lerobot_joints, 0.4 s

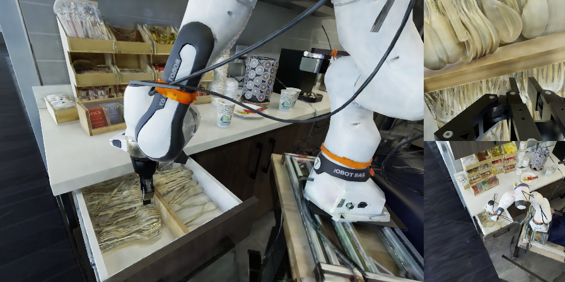R joints 20 33 -9 -129 18 164 -39, 525 76 -89, 3 0 -100, -55 84 -1, 19. Camera 301 515 361, 9 -89 -46, -98 -15 9
{"j1.pos": 20.3, "j2.pos": 33.1, "j3.pos": -9.5, "j4.pos": -129.2, "j5.pos": 18.4, "j6.pos": 164.2, "j7.pos": -39.0, "grip.pos": 21}

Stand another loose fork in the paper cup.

{"j1.pos": 18.4, "j2.pos": 35.5, "j3.pos": -7.6, "j4.pos": -127.0, "j5.pos": 19.0, "j6.pos": 165.8, "j7.pos": -40.1, "grip.pos": 21}
